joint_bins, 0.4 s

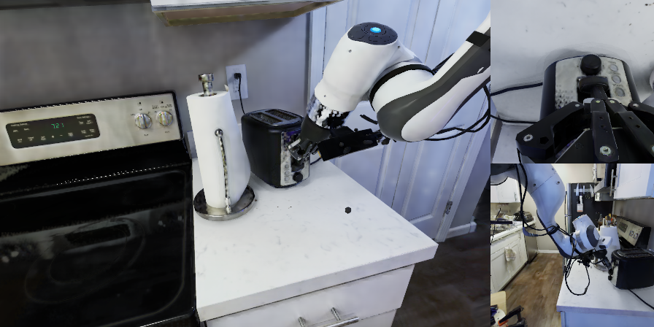R joints 2 22 -4 -120 -49 170 69, 683 -1 97, 48 -19 -85, 37 93 0, 0. Camera 372 501 382, 65 -62 -44, -72 -69 -8

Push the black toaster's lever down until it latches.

121 89 142 102 149 115 108 116
